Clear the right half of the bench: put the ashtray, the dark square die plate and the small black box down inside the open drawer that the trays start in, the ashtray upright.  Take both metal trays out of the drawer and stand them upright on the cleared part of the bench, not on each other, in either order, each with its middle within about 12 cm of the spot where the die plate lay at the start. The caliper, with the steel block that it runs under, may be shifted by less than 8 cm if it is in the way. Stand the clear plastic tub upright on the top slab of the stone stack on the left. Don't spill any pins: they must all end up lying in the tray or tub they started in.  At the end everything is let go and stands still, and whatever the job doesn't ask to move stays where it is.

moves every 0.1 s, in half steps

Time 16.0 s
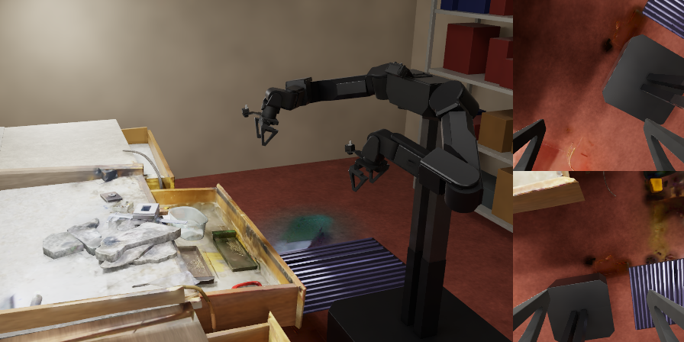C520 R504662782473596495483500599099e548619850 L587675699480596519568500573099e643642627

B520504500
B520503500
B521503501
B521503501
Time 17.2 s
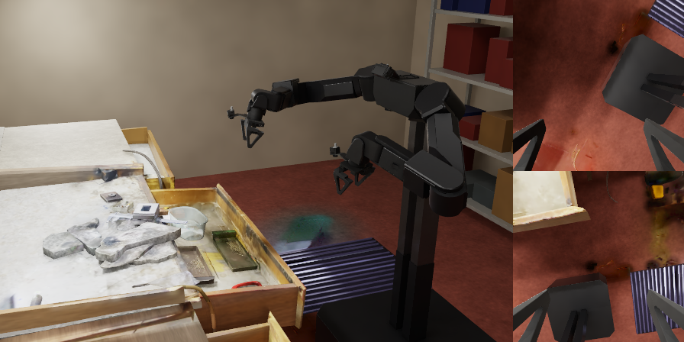C520 R490662775473596495483500598099e534619843 L573675692480596519568500573099e630642620

B520504501
B520504501
B520504500
B520503500
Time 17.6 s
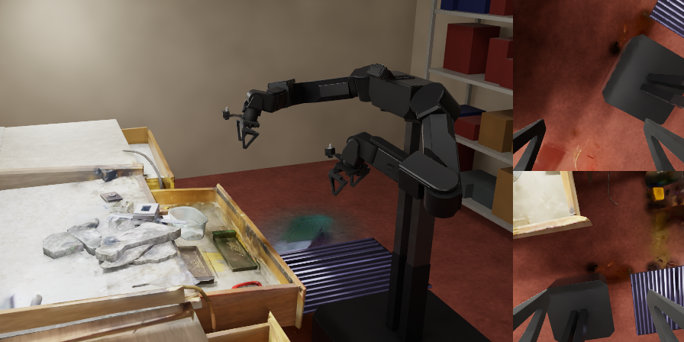C520 R485662773473596495482500598099e530619841 L569675690480596519568500573099e626642618

B520503501
B520503501
B520503501
B521504501
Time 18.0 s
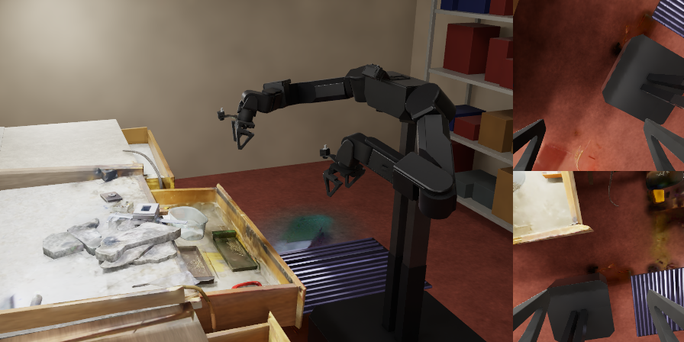C520 R481662771473596495482500598099e525619839 L565675688480596519568500573099e621642616

B521504500
B521504500
B521503501
B520503501
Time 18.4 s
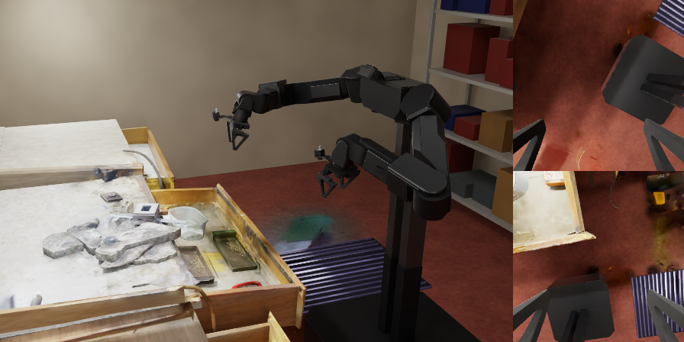C520 R477662769473596495482500598099e521619837 L561675686480596519568500573099e617642614

B520503501
B520503500
B520504500
B520504501
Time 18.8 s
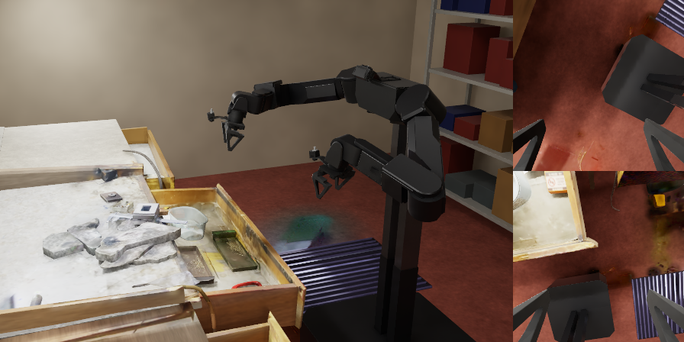C520 R472662766473596495482500598099e516619834 L556675684480596519568500573099e612642612

B520504501
B520503501
B520503500
B520503500
